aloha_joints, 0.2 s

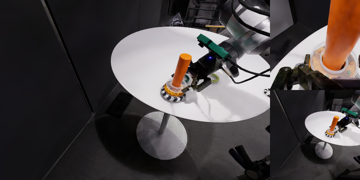R joints -7 35 12 -119 80 133 35, 572 201 60, 15 81 -57, 98 -18 0, 85. Camera 294 519 431, 62 -29 -73, -42 -91 0
[-0.120, 0.608, 0.207, -2.074, 1.397, 2.314, 0.611, 0.97]

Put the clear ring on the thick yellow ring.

[-0.117, 0.605, 0.206, -2.075, 1.395, 2.318, 0.614, 0.51]
